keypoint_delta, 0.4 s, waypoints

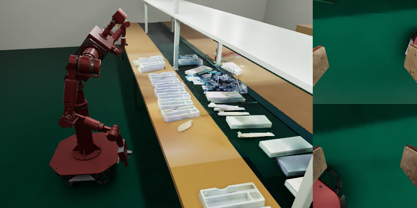R -208 1141 1281, 21 98 3, 6 2 -100, 74. L -355 675 2463, -11 99 -1, 15 0 -99, 74. Base. Head 0 46. Camera 854, 0 47 88, 100 0 0

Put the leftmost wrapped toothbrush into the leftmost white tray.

R500500500500500500500500500 L500500500500500500500500500 B517490478
